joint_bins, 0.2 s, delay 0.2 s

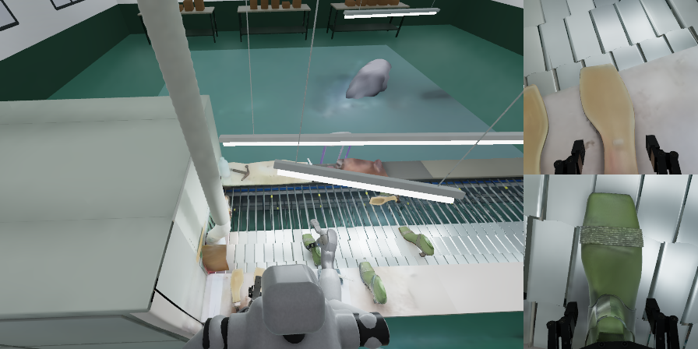R joints 21 -4 10 -74 -67 67 63, 492 -240 46, 27 5 -96, 22 -98 1, 71. L joints 27 41 47 -129 -38 25 51, 241 111 91, 68 -14 -72, -23 -97 -3, 65. Camera -95 79 1362, 68 0 -74, -2 -100 -2

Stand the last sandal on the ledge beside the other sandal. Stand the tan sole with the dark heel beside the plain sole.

128 127 130 130 129 126 125 255 128 128 129 129 129 127 128 234
